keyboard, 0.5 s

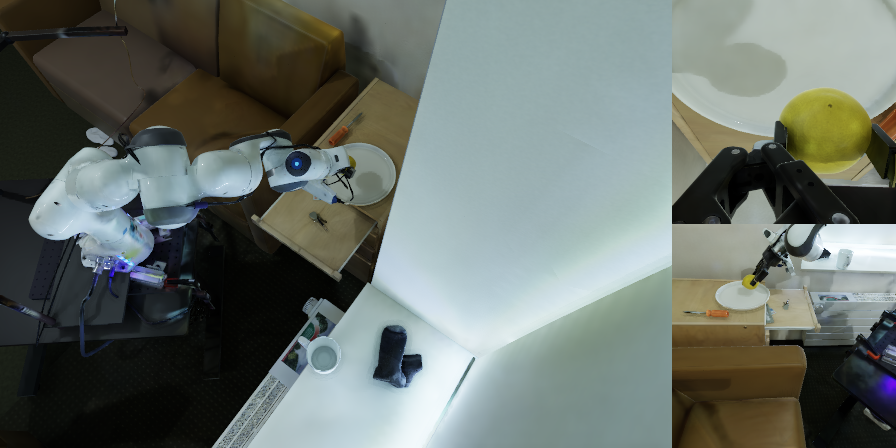R 17 1213 845, 37 77 52, -81 0 58, 60. Camera 1354, -1 89 46, 100 1 0

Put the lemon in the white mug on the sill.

> a16 r14 s56 k3 e6 j3 x40
